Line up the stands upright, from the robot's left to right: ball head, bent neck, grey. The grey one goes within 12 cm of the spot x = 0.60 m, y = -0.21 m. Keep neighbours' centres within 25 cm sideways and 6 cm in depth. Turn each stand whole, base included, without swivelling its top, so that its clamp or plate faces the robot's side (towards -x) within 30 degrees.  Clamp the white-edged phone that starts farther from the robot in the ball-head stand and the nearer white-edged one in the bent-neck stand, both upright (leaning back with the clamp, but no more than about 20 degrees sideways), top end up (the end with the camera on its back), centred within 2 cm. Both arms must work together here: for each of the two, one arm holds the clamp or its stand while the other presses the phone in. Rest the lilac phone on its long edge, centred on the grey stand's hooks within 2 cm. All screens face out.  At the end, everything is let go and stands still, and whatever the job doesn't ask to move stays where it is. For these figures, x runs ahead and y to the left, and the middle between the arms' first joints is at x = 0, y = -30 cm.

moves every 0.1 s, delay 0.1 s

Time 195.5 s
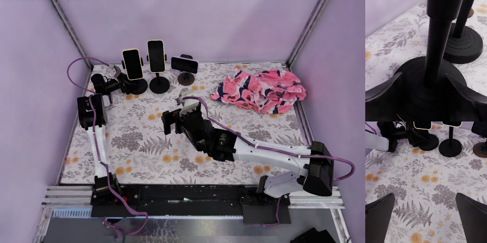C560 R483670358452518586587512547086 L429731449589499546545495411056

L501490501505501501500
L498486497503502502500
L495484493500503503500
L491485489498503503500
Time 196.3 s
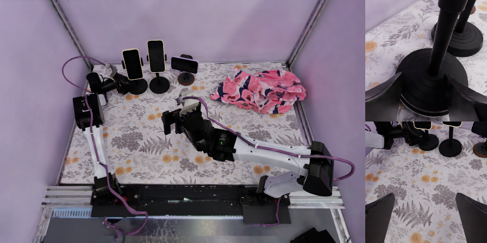C560 R483670358452518586587512547086 L423730447588503547547492412056

L493480483501504504500
L494479483501505504500
L494478484502505504500
L494477484502505504500
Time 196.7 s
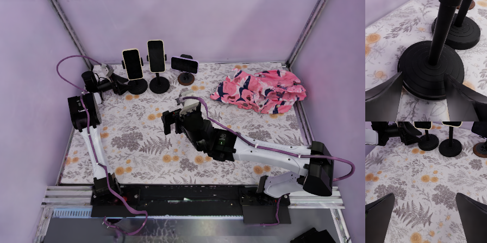C560 R483670358452518586587512547086 L419730445588507547548490413056

L494474485503505504500
L494467488507504505500
L494459491510504506500
L495445493515501509500
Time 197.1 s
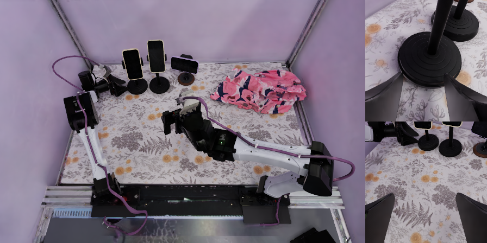C560 R483670358452518586587512547086 L416729442587511548549490413056

L495435493517498511500
L501428485517492512500
L507429476515488511500
L513442467510486508500
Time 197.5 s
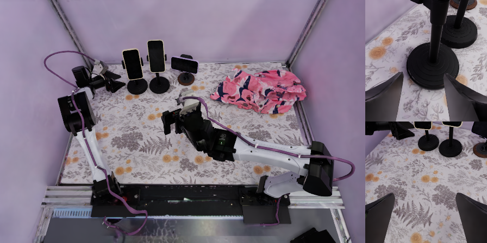C560 R483670358451518586587512547086 L414717440584513553553502416056

L517452466506486506500
L517463467503487504500
L520477466499488502500
L520487465496490501500
